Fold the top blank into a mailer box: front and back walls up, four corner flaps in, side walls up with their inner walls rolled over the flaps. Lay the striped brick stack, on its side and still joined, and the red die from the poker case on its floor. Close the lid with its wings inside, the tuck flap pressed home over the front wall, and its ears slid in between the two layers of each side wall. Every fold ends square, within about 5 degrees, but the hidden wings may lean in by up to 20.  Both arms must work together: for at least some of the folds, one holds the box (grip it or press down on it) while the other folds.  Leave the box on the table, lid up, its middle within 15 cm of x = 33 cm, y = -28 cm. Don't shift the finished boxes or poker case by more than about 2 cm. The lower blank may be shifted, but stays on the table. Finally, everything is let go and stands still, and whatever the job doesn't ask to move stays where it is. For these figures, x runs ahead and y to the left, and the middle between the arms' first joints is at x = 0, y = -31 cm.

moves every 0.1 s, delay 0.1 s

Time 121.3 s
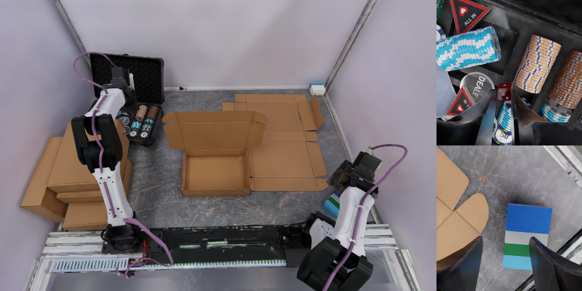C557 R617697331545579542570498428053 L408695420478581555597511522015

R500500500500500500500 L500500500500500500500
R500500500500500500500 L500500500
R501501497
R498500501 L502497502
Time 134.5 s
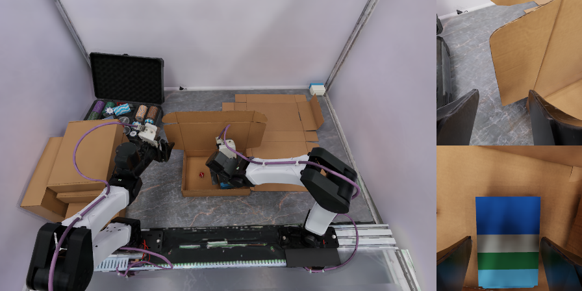C557 R511709352489576564598497520078 L456677371543515589590501456055

R509455495505498501500
R519461498509496501500
R527464500513493502500
R526473500512493501500
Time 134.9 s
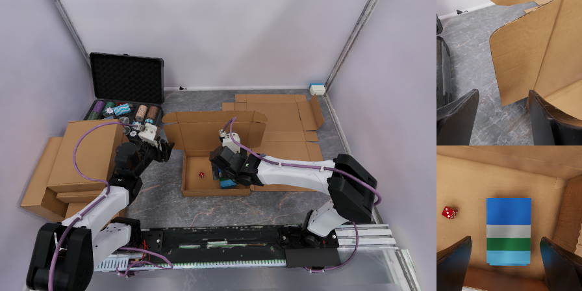C557 R513696351484570569598501521078 L456677371543515589590501456055

R530475504514493501500
R531477510515493502500
R537483510514493502500
R540478511516492503493
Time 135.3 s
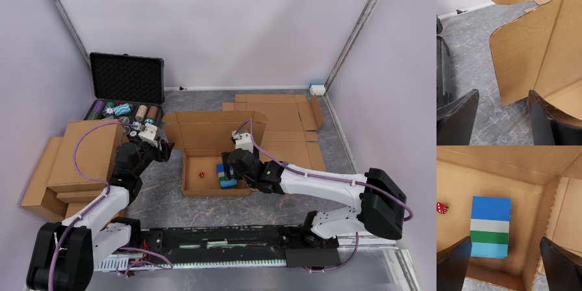C557 R523690351479561576596501526078 L456677371543515589590501456055

R534474510517490505493
R530477508516488504486
R529478510517487504486
R528478512519485504486
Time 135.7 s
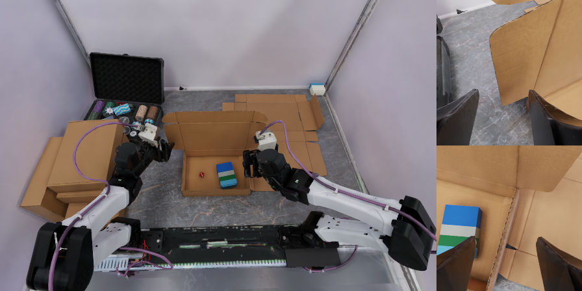C557 R537685354474548584596502528066 L456677371543515589590501456055

R518483510515486503493
R509484517517484503500
R499484522518482503500
R497488521517484503500
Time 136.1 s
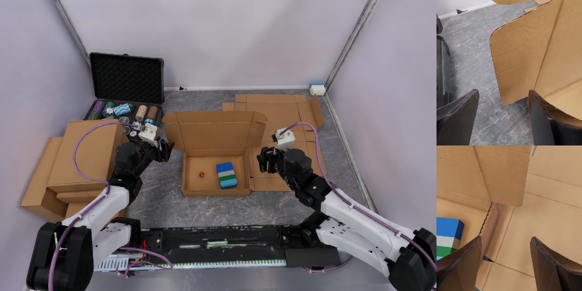C557 R546681358470536589595502531056 L456677371543515589590501457055

R494486522515486502500
R488483519514486502500
R488481519513487502500
R492482518512490502500
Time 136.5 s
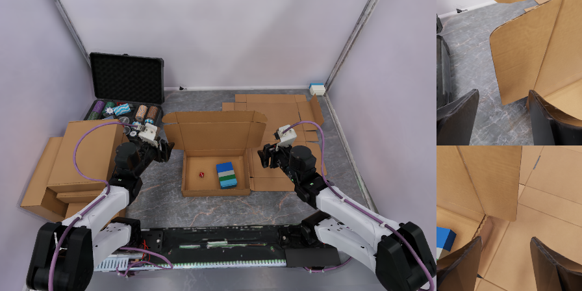C557 R548683365463529588592501538056 L456677371543516589590501457055

R492484514510491502500
R492485512509492502500
R493485511509492501500
R494485511509493501500
